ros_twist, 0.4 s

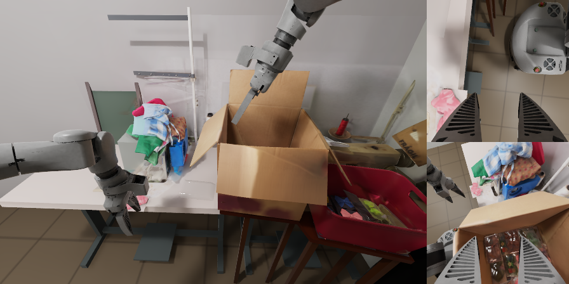R 611 -80 416, 12 38 -92, 93 -38 -4, 85. L 437 307 77, 1 -6 -100, -100 -5 -1, 85. Base. Camera 49 28 662, 84 -3 -54, -3 -100 1

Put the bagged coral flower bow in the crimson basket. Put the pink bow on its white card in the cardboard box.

right_twist: {linear: {x: 0.000, y: 0.000, z: 0.000}, angular: {x: 0.00, y: 0.00, z: 0.00}}
right_gripper: {position: 0.085}
left_twist: {linear: {x: 0.000, y: 0.000, z: 0.000}, angular: {x: 0.00, y: 0.00, z: 0.00}}
left_gripper: {position: 0.085}
cmd_vel: {linear: {x: 0.049, y: 0.002}, angular: {z: 0.031}}
